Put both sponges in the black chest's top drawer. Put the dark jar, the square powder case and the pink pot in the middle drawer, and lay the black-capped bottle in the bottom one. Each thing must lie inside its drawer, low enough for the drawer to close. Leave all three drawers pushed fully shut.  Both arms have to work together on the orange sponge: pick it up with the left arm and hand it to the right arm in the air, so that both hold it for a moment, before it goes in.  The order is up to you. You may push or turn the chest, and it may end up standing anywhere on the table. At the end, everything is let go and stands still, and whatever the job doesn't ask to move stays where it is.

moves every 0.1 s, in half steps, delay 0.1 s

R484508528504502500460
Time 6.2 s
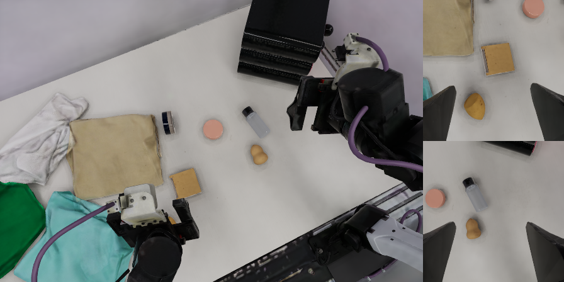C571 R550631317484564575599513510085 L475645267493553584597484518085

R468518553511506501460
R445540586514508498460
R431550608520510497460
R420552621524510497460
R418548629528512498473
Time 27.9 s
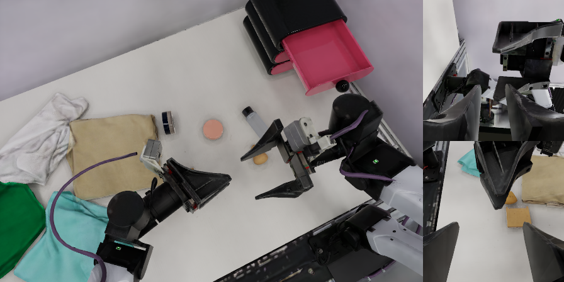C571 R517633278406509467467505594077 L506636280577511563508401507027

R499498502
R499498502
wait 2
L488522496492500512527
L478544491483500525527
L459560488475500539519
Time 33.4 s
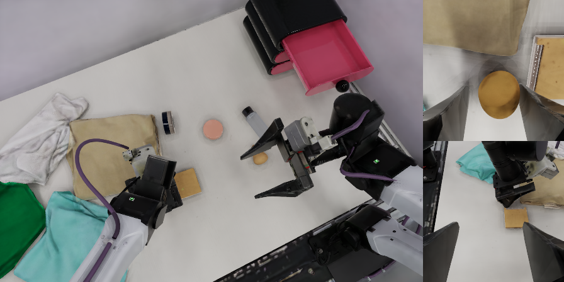C571 R517633279406509467468503595077 L466683274485593534593501537054

L501500498498498499473
L501500498498500499481
hold
hold
hold
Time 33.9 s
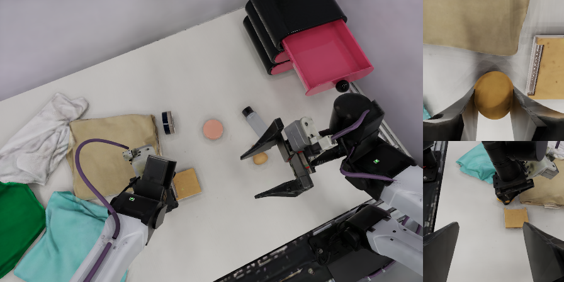C571 R517633279406509467468503595077 L466683274485593534593501537031

L513472497497500492507
L525446495497498483500
L546424501506498458500
L564404515517496437500
L572392521527492422500
L573392524528490415500
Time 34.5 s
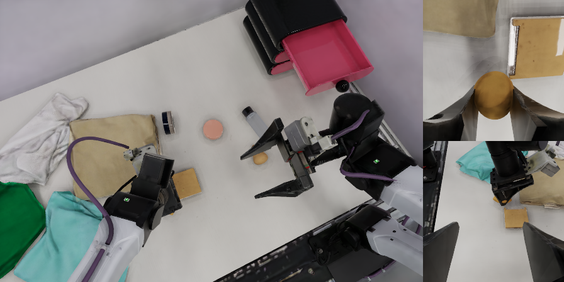C571 R517633279406509467468503595077 L472676273501594533592486536031

L571400523527488413500
L577406521528490411500
L578400524530492410500
L577390530533492409500
L581372535541496411500
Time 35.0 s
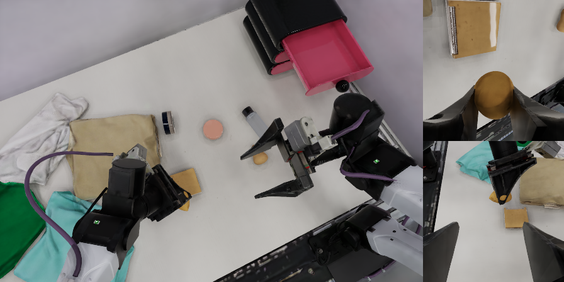C571 R517633279406509467468503595077 L483665274539580545572443539031

L583360536546500414500
L583354531552502416500
L582348529554504420500
L577354521553506424500
L576358514552508430500
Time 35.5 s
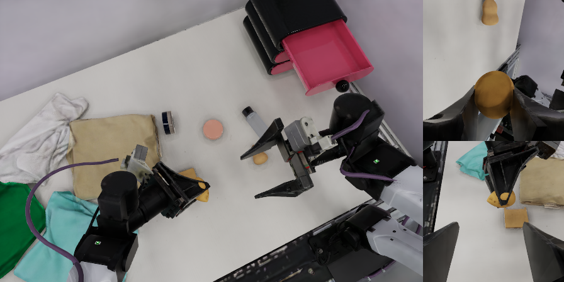C571 R517633279406509467468503595077 L495652278565547559537412529031

L563384510544508441500
L551414506533508454500
L530438502524506470500
L516448499520504479500
L508452497518504487500
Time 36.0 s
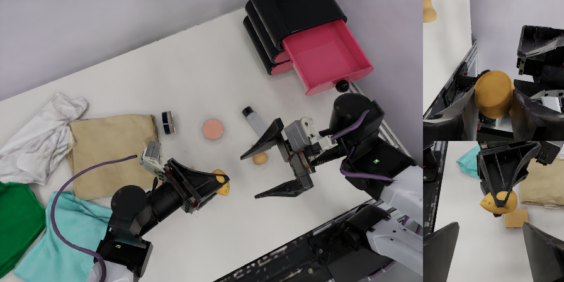C571 R517633279406509467468503595077 L505641280575519563513402514031

L505462496514504489500
L505472494511504492500
L504476493510504494500
L503480495509502496500
L503486495505502498500
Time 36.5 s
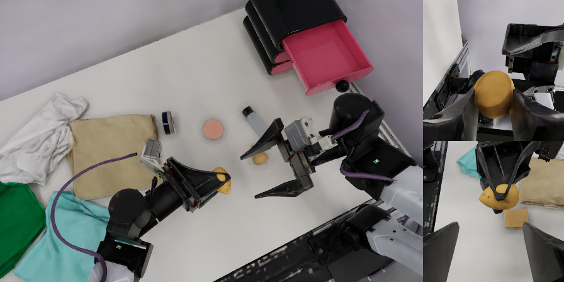C571 R517633279406509467468503595077 L505638280577513563509401510031

L502490496
L501494498
L501494498
L500494500
L500494500
L500494500
L498494499
L500496500
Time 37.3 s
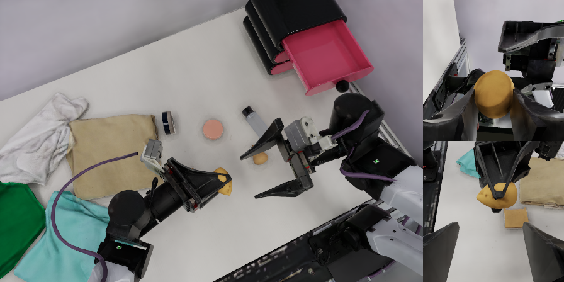C571 R517633279406509467468503595077 L506637280577511563508401508031

hold
hold
L499504502
L499504502
hold
hold
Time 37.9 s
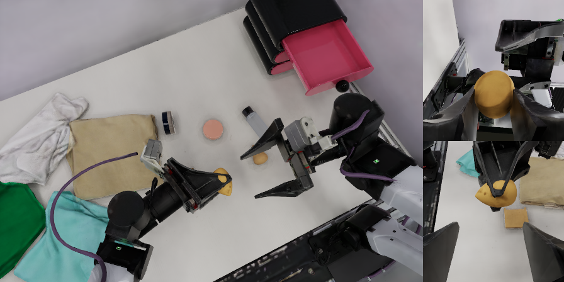C571 R517633279406509467468503595077 L506636280577511562508401508031

hold
hold
R477498502502504501500
R453494503502508501500
R436496498501508503500
R429502502497508501500
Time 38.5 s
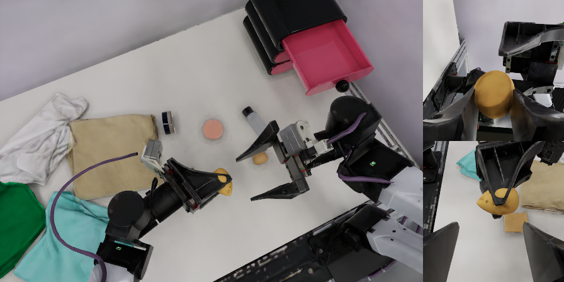C571 R513632277406509466466501594077 L506636280577511562508401508031

R441504506497510501500
R456504507498510499500
R467498508502508501500
R470496505501506503500
R478496507
